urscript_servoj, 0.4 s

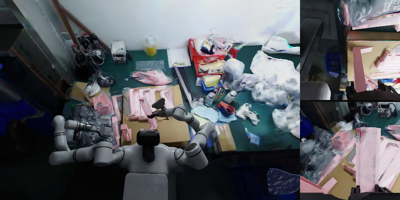R joints 45 96 -102 -113 -120 -83 200, 353 7 263, 30 57 -77, 71 -67 -22, 39. L joints 5 -63 72 76 58 109 -271, 199 295 304, 8 -79 -61, 100 9 0, 65. Camera -183 -31 1358, 52 4 -85, 3 -100 -2
servoj([0.7804, 1.6748, -1.7755, -1.9667, -2.0975, -1.4475, 3.4943]) # right
rq_move(104) # right
servoj([0.0808, -1.1000, 1.2481, 1.3228, 1.0129, 1.8964, -4.7248]) # left
rq_move(3) # left

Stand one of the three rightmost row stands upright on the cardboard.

servoj([0.3147, 1.7897, -1.8273, -1.9194, -1.7904, -1.0189, 2.5598]) # right
rq_move(255) # right
rq_move(2) # left
